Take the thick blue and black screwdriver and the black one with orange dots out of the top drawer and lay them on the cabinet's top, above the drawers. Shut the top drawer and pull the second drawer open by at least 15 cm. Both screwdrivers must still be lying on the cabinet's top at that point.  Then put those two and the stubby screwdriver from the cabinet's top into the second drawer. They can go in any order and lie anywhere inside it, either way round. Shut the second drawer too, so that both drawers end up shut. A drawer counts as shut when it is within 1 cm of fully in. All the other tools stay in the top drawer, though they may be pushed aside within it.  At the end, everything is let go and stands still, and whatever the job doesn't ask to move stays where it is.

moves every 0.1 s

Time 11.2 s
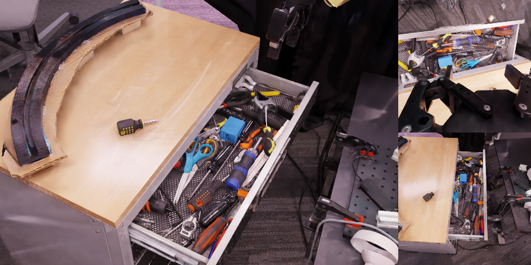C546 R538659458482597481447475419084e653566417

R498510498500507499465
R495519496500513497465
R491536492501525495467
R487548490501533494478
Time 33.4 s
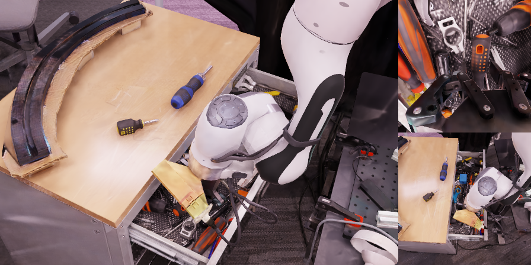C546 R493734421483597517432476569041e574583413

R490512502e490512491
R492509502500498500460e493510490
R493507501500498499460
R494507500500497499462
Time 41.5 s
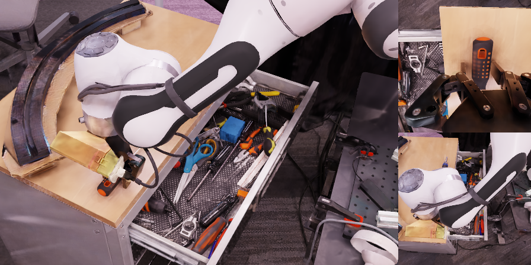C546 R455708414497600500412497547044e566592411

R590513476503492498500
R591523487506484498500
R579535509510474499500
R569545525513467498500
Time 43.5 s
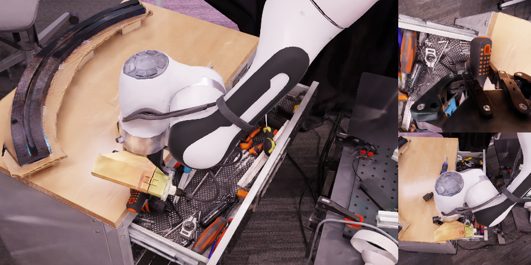C546 R467708407489599505404488527028e576583409

R498497504
R498497504
R498497504
R498497504
R497488505
R495479506
R489473509500503499490
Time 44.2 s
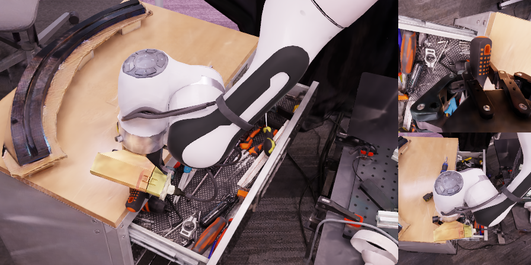C546 R466707408489599505405488528028e575583410

R484469512499506498490
R479474514497512493490
R474482515495516489490
R473491512495516489490
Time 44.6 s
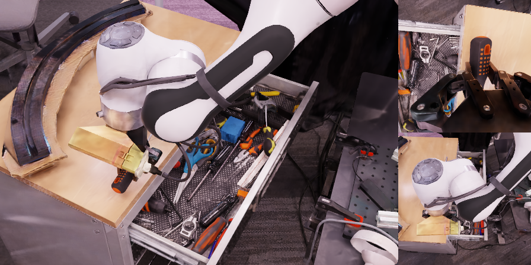C546 R460699414494600503409493540028e573584412

R473498510496514490490
R481503503498509493490
R490504497499505495490
R496502493499502497490
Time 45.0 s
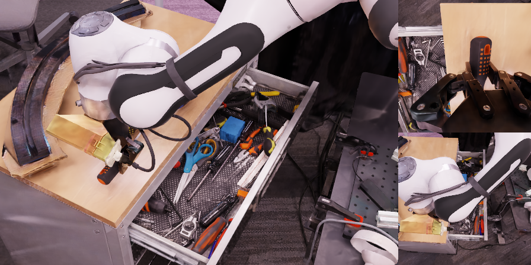C546 R454700418499600501413499549028e567591413

R501498492
R503496493
R505495493
R504495494
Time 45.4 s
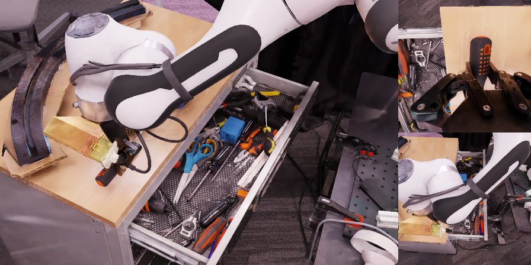C546 R453700417501600501413500549028e566592413

R504497495
R503498497
R503499499
R502499500
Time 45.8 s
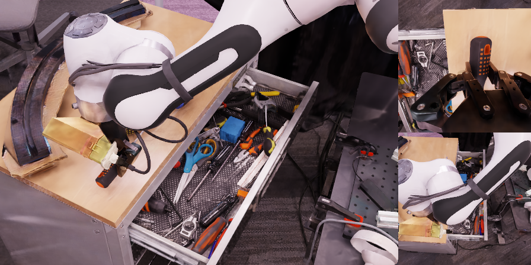C546 R454699416501600500413501549028e566592412

R502499500
R502499500
R502499500
R502499500
R502499500
R502499500
R502499500
R502500501
R502500501
R502500500
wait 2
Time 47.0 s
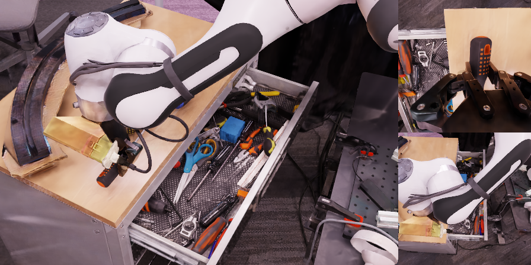C546 R454699416502600500413501549028e566591412

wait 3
R499508500
R498516499
R498519499
R496520499
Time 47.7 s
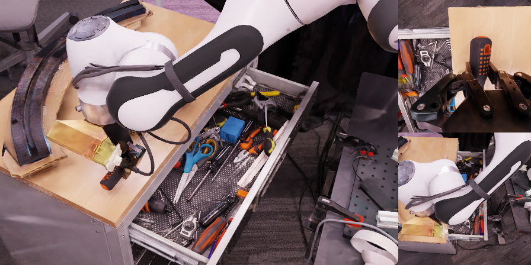C546 R456701415503600500413503549028e566591412

R492520500
R491520501
R490516501
R490512502
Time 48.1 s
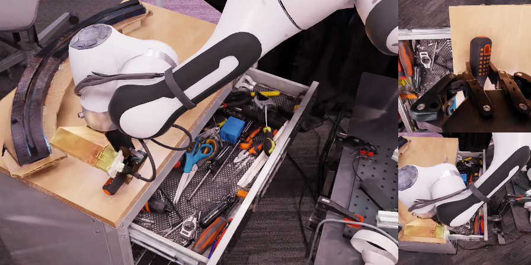C546 R457704415504600500413503549028e566592412

R489509502
R489507501
R489507501
R489507501
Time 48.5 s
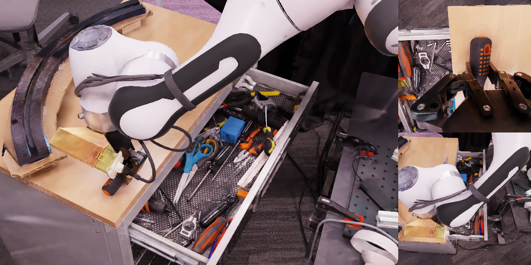C546 R456705415503600500413503550028e565593412

R491507501
R493505501
R494503501
R495500501
